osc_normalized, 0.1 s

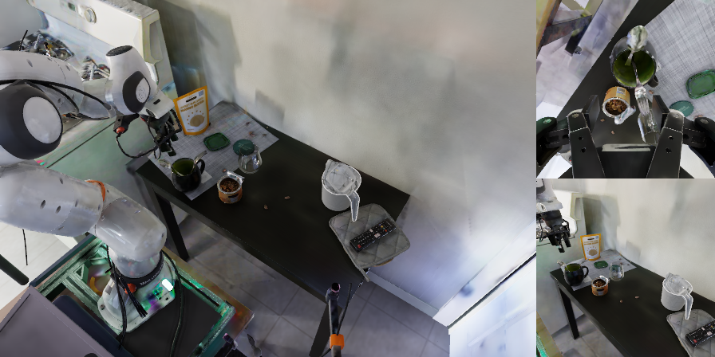R 320 189 226, 11 -18 -98, 76 65 -4, 62. Camera -161 -544 1080, 51 38 -78, 60 -80 0

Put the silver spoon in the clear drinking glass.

[-0.046, 0.095, -0.065, 0.003, -0.002, -0.001, -0.46]
